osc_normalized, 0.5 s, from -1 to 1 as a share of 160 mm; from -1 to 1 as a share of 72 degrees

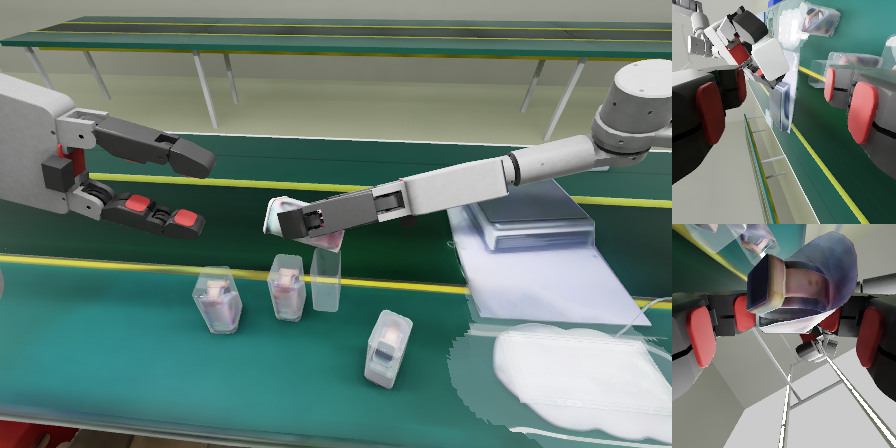R 510 66 269, 0 96 -28, -82 17 55, 46. L 531 218 298, -1 -92 -38, 0 38 -92, 106. Base. Head 0 42. Camera 134 2 601, 74 0 -67, 0 -100 -1

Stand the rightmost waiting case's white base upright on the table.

[-0.239, -0.074, 0.012, -0.215, 0.691, -0.342, 0.33, -0.067, -0.065, 0.043, 0.035, -0.002, -0.002, -0.99, 0.000, 0.000, 0.000, 0.000, 0.000]
